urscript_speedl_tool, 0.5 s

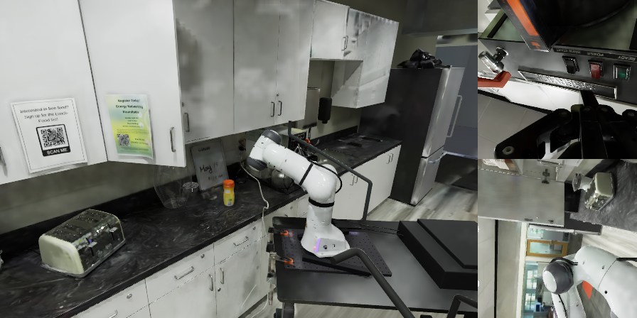R 405 515 1725, -10 -58 81, -89 -32 -33, 0. Camera 883, 0 33 94, 100 0 0

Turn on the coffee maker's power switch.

speedl(in_tool([0.018, 0.011, 0.018, 0.00, 0.00, 0.00]), a=5)
rq_move(255)
